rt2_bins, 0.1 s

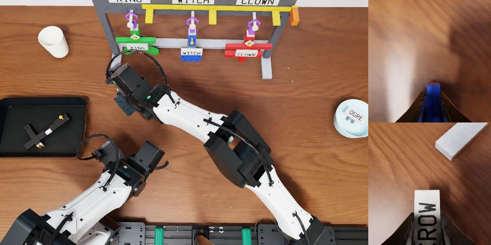R 410 224 36, 45 46 -77, 71 -70 0, 22. L 181 225 15, 33 33 -88, 68 -73 -2, 11. Camera 10 43 892, 34 1 -94, 1 -100 0

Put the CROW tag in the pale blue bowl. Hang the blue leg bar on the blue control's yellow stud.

0 128 125 136 129 128 128 241 129 128 135 127 130 129 255
